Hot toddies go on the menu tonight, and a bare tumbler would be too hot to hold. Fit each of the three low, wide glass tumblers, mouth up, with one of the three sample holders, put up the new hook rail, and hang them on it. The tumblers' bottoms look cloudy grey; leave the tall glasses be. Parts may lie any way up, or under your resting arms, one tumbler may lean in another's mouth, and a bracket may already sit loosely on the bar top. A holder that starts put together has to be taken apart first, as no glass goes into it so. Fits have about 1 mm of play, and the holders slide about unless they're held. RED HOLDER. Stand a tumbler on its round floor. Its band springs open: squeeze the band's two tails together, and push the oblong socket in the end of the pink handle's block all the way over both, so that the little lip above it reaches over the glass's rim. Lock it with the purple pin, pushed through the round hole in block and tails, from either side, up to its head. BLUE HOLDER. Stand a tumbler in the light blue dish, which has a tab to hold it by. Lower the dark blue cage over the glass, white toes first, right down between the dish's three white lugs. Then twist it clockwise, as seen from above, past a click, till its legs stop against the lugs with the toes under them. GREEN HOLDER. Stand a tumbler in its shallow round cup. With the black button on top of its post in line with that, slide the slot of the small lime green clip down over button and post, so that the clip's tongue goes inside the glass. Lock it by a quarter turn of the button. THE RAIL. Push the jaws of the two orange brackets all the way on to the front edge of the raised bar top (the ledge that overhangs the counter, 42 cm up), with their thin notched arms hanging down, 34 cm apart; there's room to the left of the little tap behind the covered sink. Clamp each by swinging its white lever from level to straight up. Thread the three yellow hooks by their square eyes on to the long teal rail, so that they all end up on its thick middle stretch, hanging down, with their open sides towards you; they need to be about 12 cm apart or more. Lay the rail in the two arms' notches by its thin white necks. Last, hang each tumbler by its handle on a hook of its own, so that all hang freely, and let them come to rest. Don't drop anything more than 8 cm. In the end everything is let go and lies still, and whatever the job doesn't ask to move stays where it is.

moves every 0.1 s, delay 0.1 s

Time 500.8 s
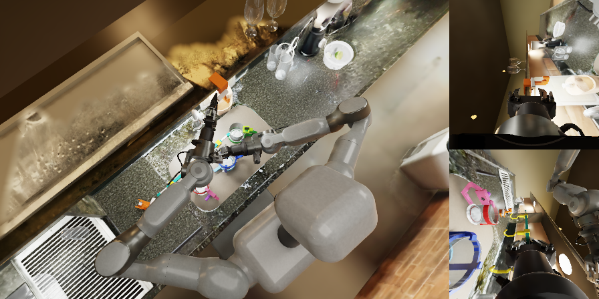C573 R476766322402498479501400502012e632727354 L496713368522500598500600500067e421707228

L500499512
L502499513
L503499513e503507513
L502500510e502507510
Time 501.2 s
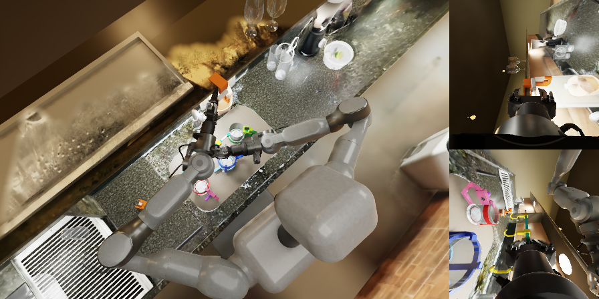C573 R476766322402498479501400502012e632727354 L497713373522500598500600500067e422708234

L501500508
L500499507
L500499506
L501500505
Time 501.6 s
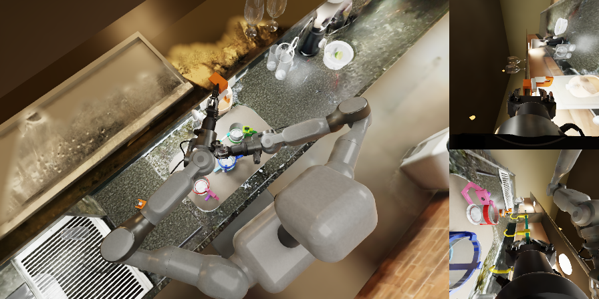C573 R476766322402498479501400502012e632727354 L497713376521500598500600500067e423709237

L501500504
L501499505
L501499504
L501499502
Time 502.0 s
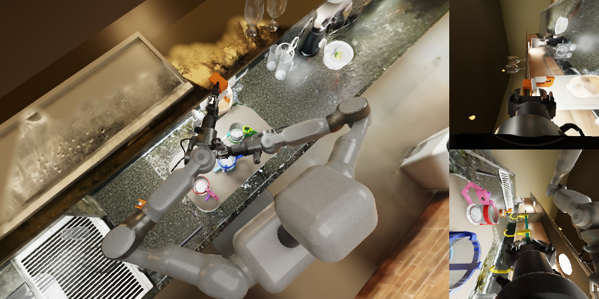C573 R476766322402498479501400502012e632727354 L497713378521500598500600500067e423709238

hold
hold
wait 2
L501500500500500500460
L501500500500500500460
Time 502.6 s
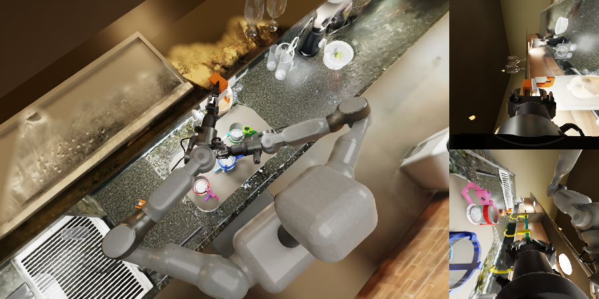C573 R476766322402498479501400502012e632727354 L497713378521500598500600500057e423709238

L500500500500500500460
L500500500500500500460
L499500500500499500460
L499500500500499500460
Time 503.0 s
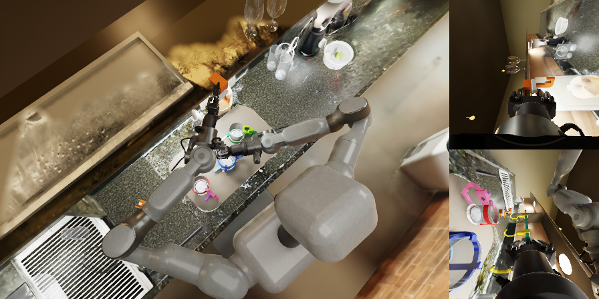C573 R476766322402498479501400502012e632727354 L497713378521500598500600500046e423709238

hold
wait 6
L498500496500502500490
L496500492500503500490
L492500491500503500490
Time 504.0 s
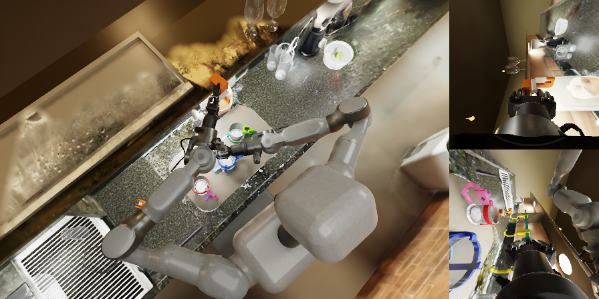C573 R476766322402498479501400502012e632727354 L497713377523500597500600500046e423709236

L493500491501504500490
L489500488501503500490
L485500484500503500490
L481499481
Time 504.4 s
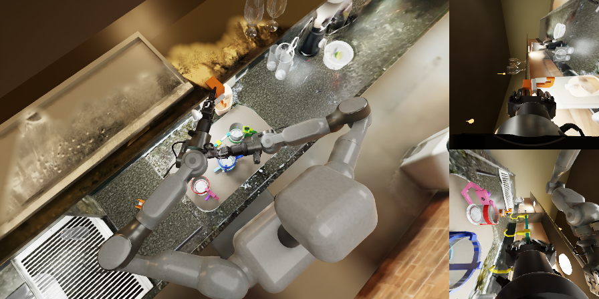C573 R476766322402498479501400502012e632727354 L493713371529500596501600500046e421710227

L477499481
L478500480e497510468
L479500480e498511468
L481500483
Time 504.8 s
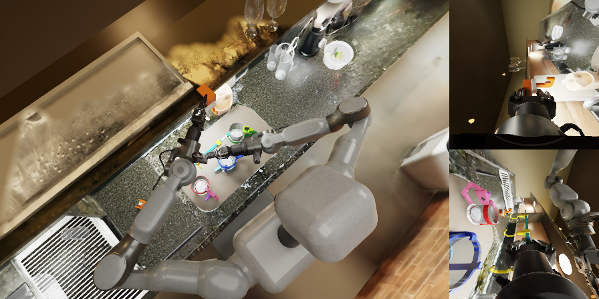C573 R476766322402498479501400502012e632727354 L484713364529500596500600500046e419711215

L483500485
L485500486
L484499486
L484499486
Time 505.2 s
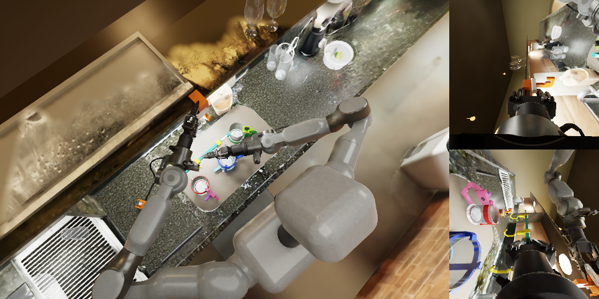C573 R476766322402498479501400502012e632727354 L478713358529500596501600500046e420713205

L484500486
L484500485e503507477
L483500484e504508476
L482500485
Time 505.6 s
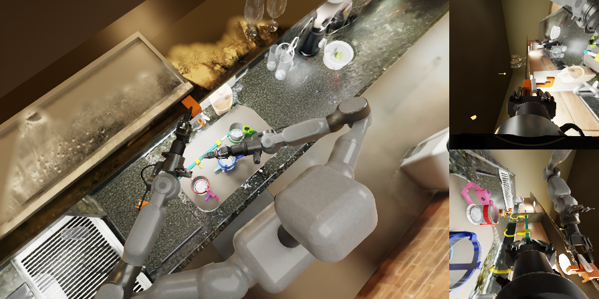C573 R476766322402498479501400502012e632727354 L472713352529500596500600500046e421714197

L484500487
L488500490
L489500494
L490500497
